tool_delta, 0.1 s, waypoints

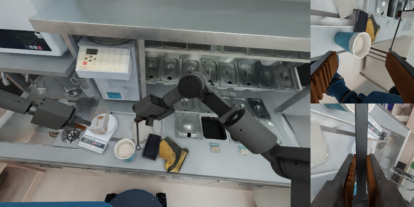R -59 490 269, -67 74 -6, -72 -67 -19, 9. L -259 458 222, 73 68 -1, 68 -73 0, 45. Base. Camera 908, 3 81 59, 100 -3 0

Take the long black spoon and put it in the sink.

R481546537491487527491 L490548544499497503499 B500500499
